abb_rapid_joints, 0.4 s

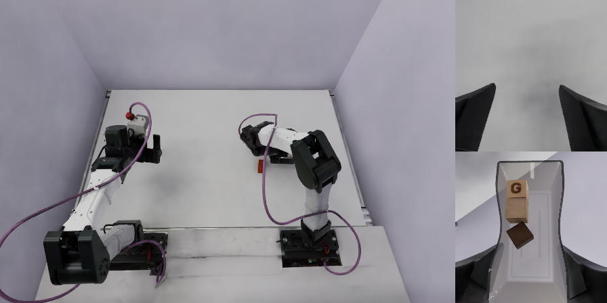R joints 31 113 74 -66 61 -35, 327 -294 139, 34 -81 -47, 84 4 54, 79. L joints 1 60 40 -19 12 6, 306 277 154, 76 -20 -61, -22 -97 5, 91. Camera -177 15 940, 51 -4 -86, -2 -100 3
T_ROB_R: MoveAbsJ [31.0,112.6,73.6,-66.2,60.7,-35.1], vmax, fine, tool0;
T_ROB_R: g_MoveTo 79.1;
T_ROB_L: MoveAbsJ [0.5,59.8,40.3,-18.8,12.2,5.9], vmax, fine, tool0;
T_ROB_L: g_MoveTo 90.8;

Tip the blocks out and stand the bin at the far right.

T_ROB_R: MoveAbsJ [27.1,108.7,66.9,-65.9,72.5,-40.3], vmax, fine, tool0;
T_ROB_R: g_MoveTo 38.9;
